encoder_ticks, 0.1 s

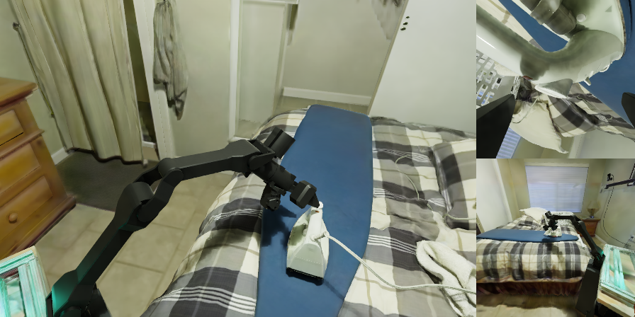R joints -8 134 127 -37 25 173, 600 -159 261, 58 -51 -63, 34 86 -38, 86. Camera 87 -447 779, 54 61 -58, 76 -65 3
1955,3573,3488,1631,2332,4018,86

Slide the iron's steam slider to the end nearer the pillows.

1939,3606,3477,1723,2333,4017,86
